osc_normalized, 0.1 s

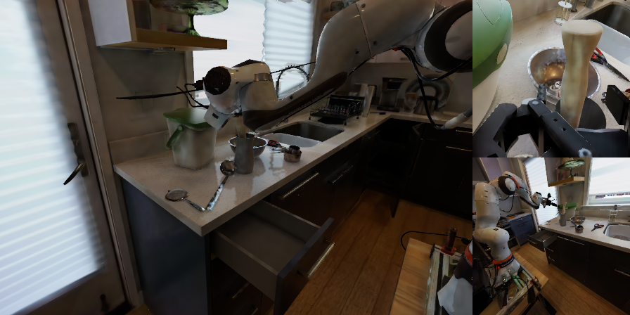R 761 13 242, 51 -75 -43, -76 -62 18, 63. Camera 173 661 417, 62 -69 -36, -74 -67 1

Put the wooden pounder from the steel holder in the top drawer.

[0.031, -0.072, -0.028, -0.007, 0.001, -0.002, -0.44]
